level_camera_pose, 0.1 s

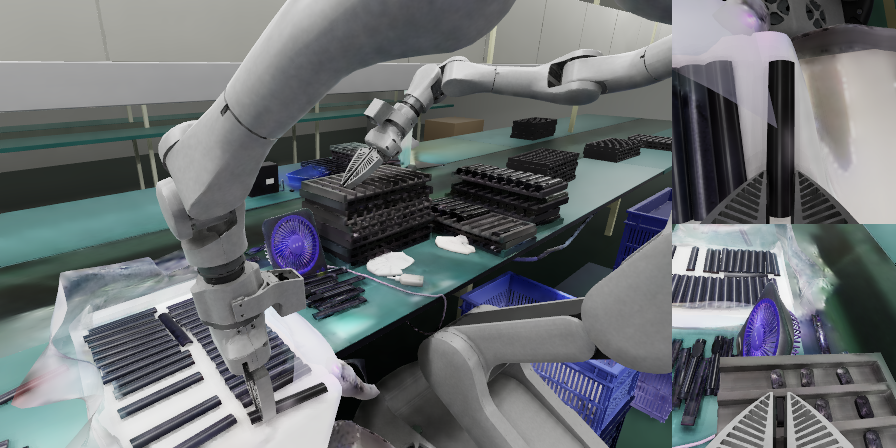R 31 277 1008, -64 70 -32, -55 -12 83, 8. L -107 474 472, 13 99 8, 53 0 -85, 19. Camera 490, 0 36 93, 100 0 0
R508569502436570468445488583008 L473618368513599508553500415019

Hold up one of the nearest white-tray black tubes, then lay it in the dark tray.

R508569502436570468446488583023 L473618368513599508553500415013
